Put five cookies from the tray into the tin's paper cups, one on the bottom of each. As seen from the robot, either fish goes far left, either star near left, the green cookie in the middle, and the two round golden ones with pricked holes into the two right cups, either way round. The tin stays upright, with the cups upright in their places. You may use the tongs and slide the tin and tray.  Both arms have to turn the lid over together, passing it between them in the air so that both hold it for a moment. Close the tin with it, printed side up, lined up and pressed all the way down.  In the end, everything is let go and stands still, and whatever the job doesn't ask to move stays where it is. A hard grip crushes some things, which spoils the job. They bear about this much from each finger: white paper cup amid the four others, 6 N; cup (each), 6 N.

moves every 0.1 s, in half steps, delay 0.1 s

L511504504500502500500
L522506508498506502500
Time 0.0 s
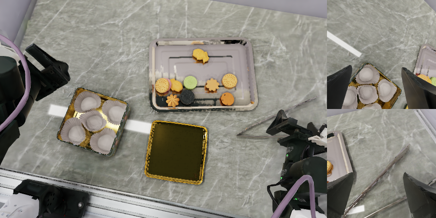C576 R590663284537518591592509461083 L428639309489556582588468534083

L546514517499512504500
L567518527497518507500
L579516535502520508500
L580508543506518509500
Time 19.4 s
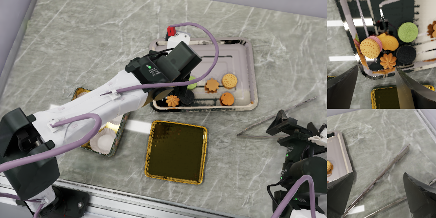C576 R590663284537518591592509462083 L502669312511585551597502475063

L591492504501528496500
L606490511501532494500
L586492502501528496500
L581504495498528498500
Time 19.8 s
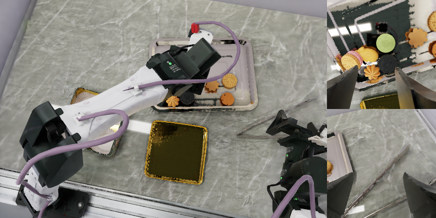C576 R590663284537518591592509462083 L516670316519584551593501464063

L578508494498530500500
L592508499498530498500
L572506493498526498500
L556514486496522501500
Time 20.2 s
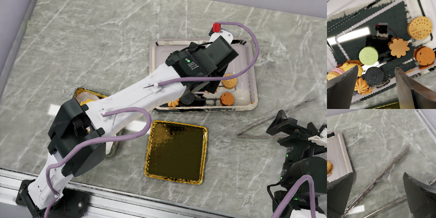C576 R590663284537518591592509462083 L527673318525583549588501453063

L544514485496518501500
L547510490498516498500
L545510489497516496500
L536512484497514496500
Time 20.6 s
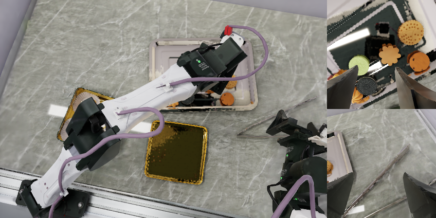C576 R590663284537518591592509462083 L533677319527584547585502448063

L529508484497512496500
L528504486499510496500
L531504490499508494500
L533504491499508494500
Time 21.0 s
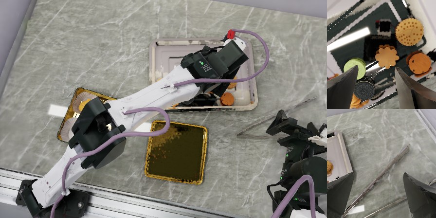C576 R590663284537518591592509462083 L534680318527585545583503445063

L535502493500508492500
L533496493500508492500
L531490490500508492500
L529486490502506491500
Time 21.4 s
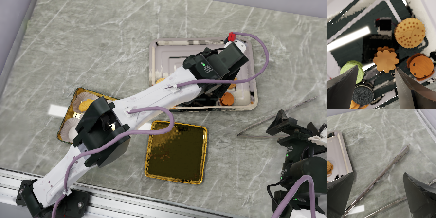C576 R590663284537518591592509462083 L534683318527585544583503444063

L529484490502506491500
L529482492502506489500
L525484491500506492500
L521486492500504492500
